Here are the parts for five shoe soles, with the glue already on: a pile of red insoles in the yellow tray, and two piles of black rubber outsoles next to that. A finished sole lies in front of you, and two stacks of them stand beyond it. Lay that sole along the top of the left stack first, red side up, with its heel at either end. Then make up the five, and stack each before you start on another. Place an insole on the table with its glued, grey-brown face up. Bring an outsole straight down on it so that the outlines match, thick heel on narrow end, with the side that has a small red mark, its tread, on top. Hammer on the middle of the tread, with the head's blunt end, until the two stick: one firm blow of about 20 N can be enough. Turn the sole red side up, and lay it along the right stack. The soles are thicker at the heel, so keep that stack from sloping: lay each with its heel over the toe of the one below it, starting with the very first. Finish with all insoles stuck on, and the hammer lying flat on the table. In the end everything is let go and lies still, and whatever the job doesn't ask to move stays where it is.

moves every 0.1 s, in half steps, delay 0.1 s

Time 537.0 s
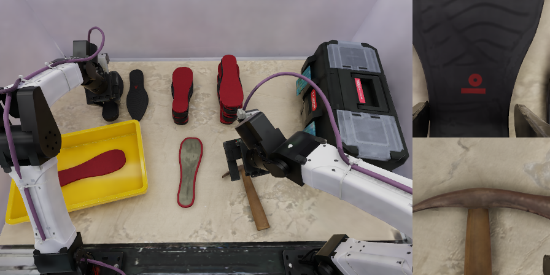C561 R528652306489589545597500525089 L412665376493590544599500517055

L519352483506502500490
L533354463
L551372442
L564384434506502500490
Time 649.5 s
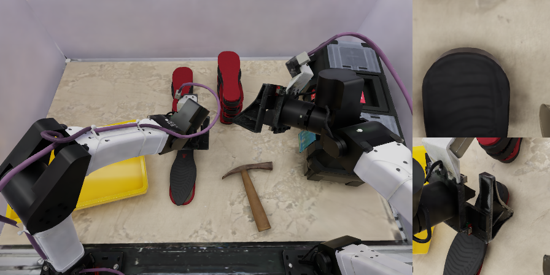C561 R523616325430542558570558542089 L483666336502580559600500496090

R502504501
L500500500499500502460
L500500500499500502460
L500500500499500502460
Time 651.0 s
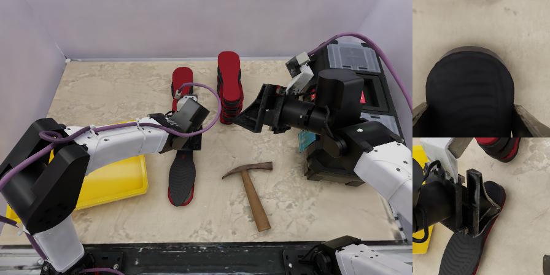C561 R523617325431542558570558541089 L482665334500582557600503496051

L514426509504496476490
L519436505503494463490
L522446504500494453490
R498502499499502504500 L523456502496492446490
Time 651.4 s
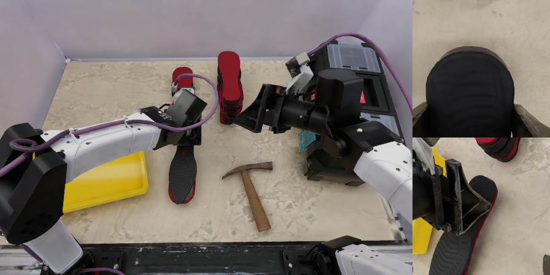C561 R523617325431543558570558541089 L483656335508581559600492498051

R498502499498504506500 L525464501496492439490
R496506501493508514500 L532466499495494437490
R491510501488512521500 L540462502497494433490
R487518500485518531500 L543454505500494430490
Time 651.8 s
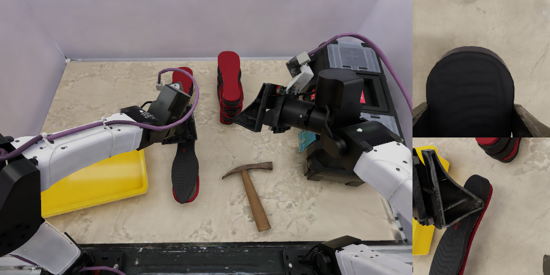C561 R523616325431541559569561539089 L483653333523580556595470504051

R485528499478522537500 L545448506500494428490
R484528498476526542500 L545444506500496428490
R480518501479528548500 L546442508501496426490
R480510503480530550500 L546440508503496427490
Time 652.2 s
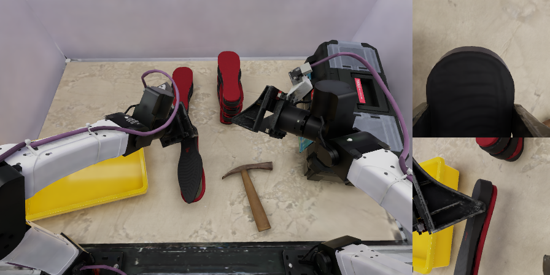C561 R522622326432538563563575523089 L485650333540573556583446511051

R478508503480528550500 L544438507503496427490
R475506504482528551500 L544432507504496425490
R475506504481528553500 L544426507506496424490
R478512503479530552500 L542422509506496424490
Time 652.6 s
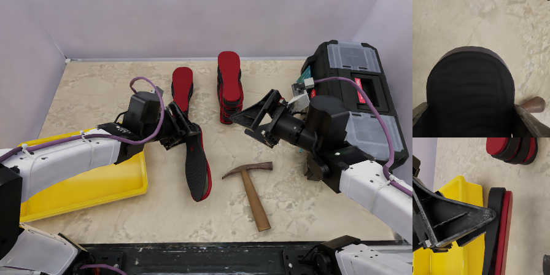C561 R519625326433531568547588506089 L488648332554562557565426518051

R480512503477530551500 L540418506506498424490
R482508504479530552500 L540414508508498424490
R482506504479530552500 L538414507508498424490
R480506501482528549500 L535418504508498424490
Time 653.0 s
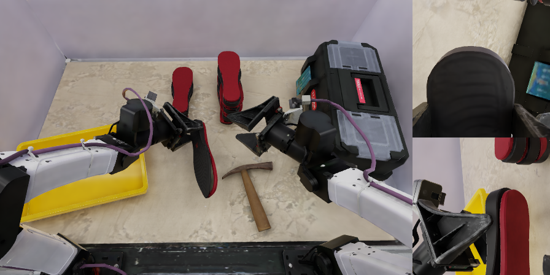C561 R516629326437527573528595490089 L492643333566545560541411522051

R478504501483528547500 L531426503506498425490
R471500498488524540500 L527438501505500434490
R465498498490522535500 L523444500505500440490
R462494495495516526500 L520446499507502451490
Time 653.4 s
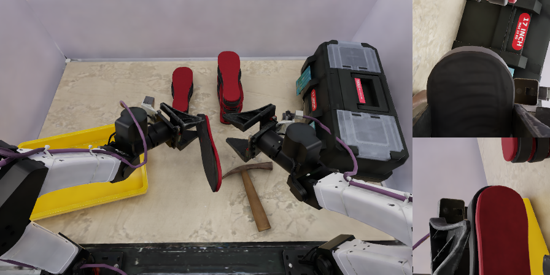C561 R511631327441523577511597479089 L494638334572527564515404525051

R465492496498512518500 L517450495508504460490
R472492496502510513500 L512460496508506471490
R479488499503508510500 L511470493507506479490
R479486499504506508500 L510480491505508485490
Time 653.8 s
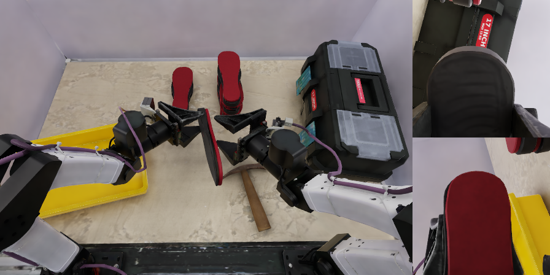C561 R506633326443523579506597476089 L495633335573517566502403523051

R481482500505504508500 L508488490504508489490
R478480501505502508500 L509490488504508489490
R477480500505502508500 L508492490505506491490
R479480499505502508500 L505490493505504493490
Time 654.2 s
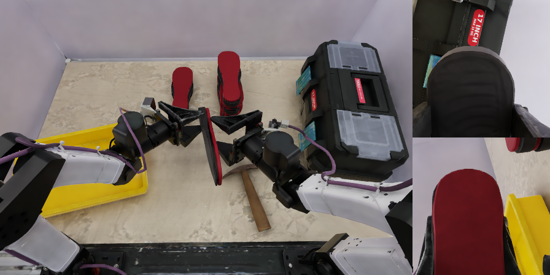C561 R504633326443523579505597476089 L496633334575515565499403524051

R480478497505502508500 L503486497506502496490
R482480498506502506500 L503486499505502498490
R485482499504502506500 L503492499
R488482498504500506500
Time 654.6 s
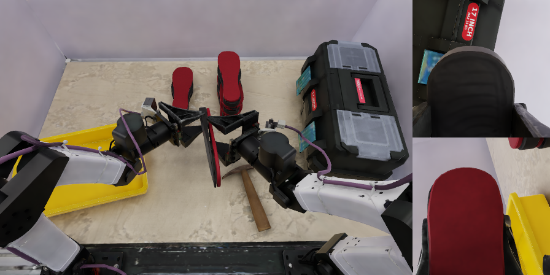C561 R501632326444522580505597476089 L496632334576512564497402521051

R492484499504500508500
R492486497502500507500
R492488497502500507500
R493486495504500506500
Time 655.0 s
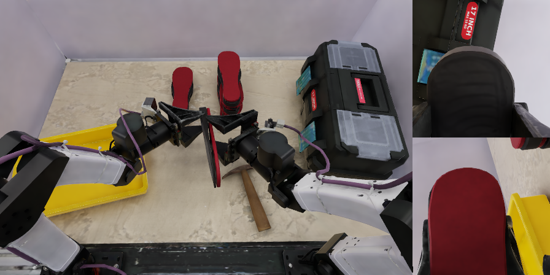C561 R501632326444522580505597476089 L496632334576512564497402521051

R495486496504500506500
R496488499
R500494500
hold
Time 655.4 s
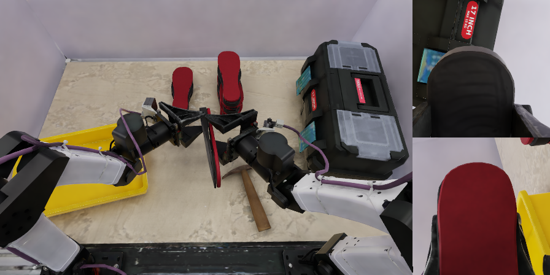C561 R500630326443519580502598478089 L496632333576512564497402521051

hold
R501506498
R501506498 L499496502
R501506498 L499496502
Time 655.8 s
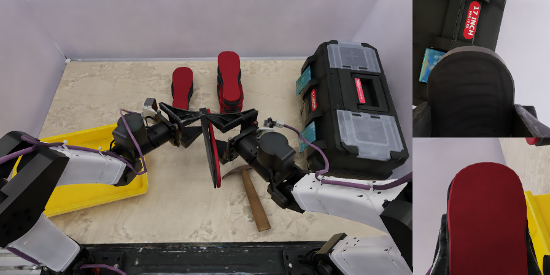C561 R500629326443518580502598479089 L496632333576513564498403522051

R501506498 L499494502
R501506498 L499494502
R501506498 L499494502
R501506498 L499494502
R501506498498500499460 L499494502
R501506498498500499460 L499494502
R501506498498500499460 L499494502
